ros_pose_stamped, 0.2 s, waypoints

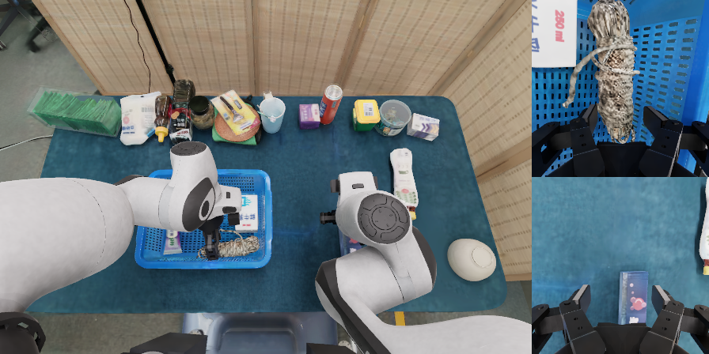R 419 -208 147, 26 -10 -96, 10 -99 13, 68. L 338 123 56, -44 -8 -89, -88 -16 45, 53. Camera 226 -19 850, 38 2 -93, 6 -100 0
right_pose: {position: {x: 0.4187, y: -0.2078, z: 0.1474}, orientation: {x: 0.988, y: 0.057, z: 0.129, w: 0.058}}
right_gripper: {position: 0.0684}
left_pose: {position: {x: 0.3383, y: 0.1228, z: 0.0557}, orientation: {x: 0.746, y: -0.625, z: -0.146, w: 0.177}}
left_gripper: {position: 0.0530}

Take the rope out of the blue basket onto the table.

right_pose: {position: {x: 0.4178, y: -0.2082, z: 0.1471}, orientation: {x: 0.988, y: 0.055, z: 0.128, w: 0.059}}
left_pose: {position: {x: 0.3359, y: 0.1193, z: 0.0405}, orientation: {x: 0.743, y: -0.626, z: -0.152, w: 0.181}}
left_gripper: {position: 0.0535}
